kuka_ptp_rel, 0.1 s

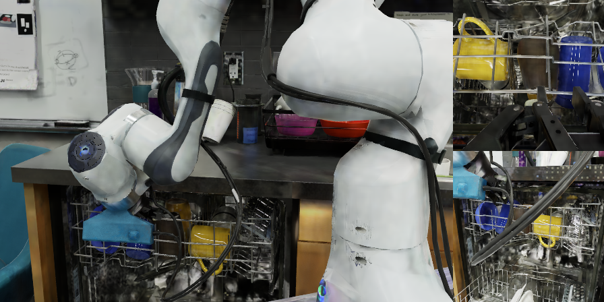R joints -1 41 30 -123 -111 122 149, 567 178 -93, 66 -39 -65, 51 86 0, 34. Camera -431 353 294, 91 -34 -23, -35 -94 0

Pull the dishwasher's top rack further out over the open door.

PTP_REL {A1 -0.15, A2 1.12, A3 -0.61, A4 1.28, A5 -0.83, A6 0.37, A7 -0.22}
GRIP(33.6)
